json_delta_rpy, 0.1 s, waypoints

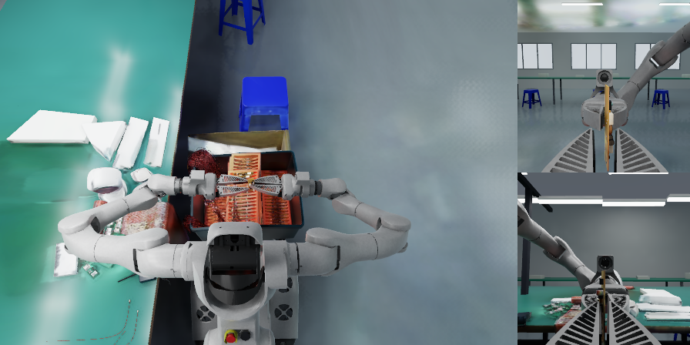R 342 -46 147, -1 99 15, 100 1 -1, 7. L 343 -12 135, 0 -100 -2, -100 0 0, 23. Camera -178 -40 1203, 48 -2 -88, -2 -100 2

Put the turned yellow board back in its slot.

{"right": {"position": {"x": 0.5, "y": -0.6, "z": -0.6}, "rotation": {"roll": -0.8, "pitch": 0.0, "yaw": -0.2}, "grip": 0.00}, "left": {"position": {"x": 2.0, "y": 0.1, "z": 0.9}, "rotation": {"roll": -0.2, "pitch": 0.0, "yaw": 0.2}, "grip": 0.20}}
